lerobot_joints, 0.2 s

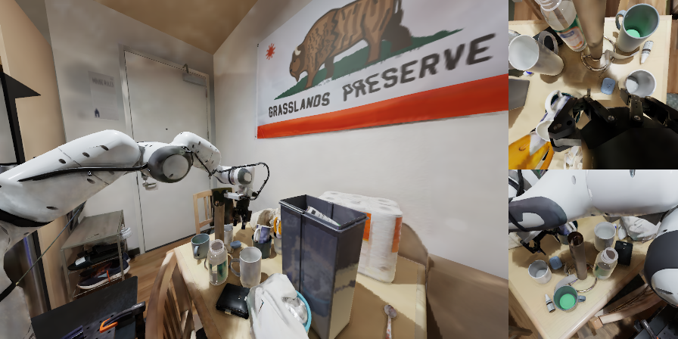R joints 11 53 10 -65 -10 97 15, 645 178 119, -32 -15 -93, -10 99 -12, 69. Camera 250 -452 530, 62 78 -12, 78 -62 0
{"j1.pos": 10.6, "j2.pos": 53.4, "j3.pos": 9.6, "j4.pos": -64.6, "j5.pos": -10.5, "j6.pos": 96.5, "j7.pos": 15.2, "grip.pos": 79}

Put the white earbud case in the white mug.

{"j1.pos": 9.0, "j2.pos": 55.0, "j3.pos": 8.9, "j4.pos": -64.1, "j5.pos": -5.1, "j6.pos": 99.8, "j7.pos": 26.7, "grip.pos": 79}
